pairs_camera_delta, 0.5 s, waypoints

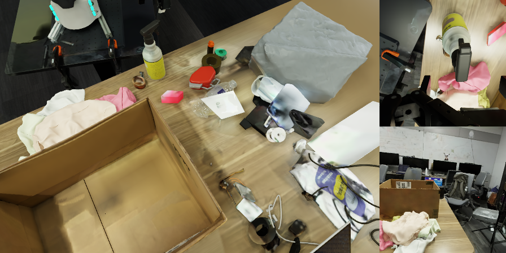R -124 -358 757, -20 59 78, 64 68 -34, 84. Camera 797, 0 -45 -89

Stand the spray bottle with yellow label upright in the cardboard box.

position x=-8 y=+42 z=+52 rotation rx=-0.1 ry=-0.5 rz=-1.1
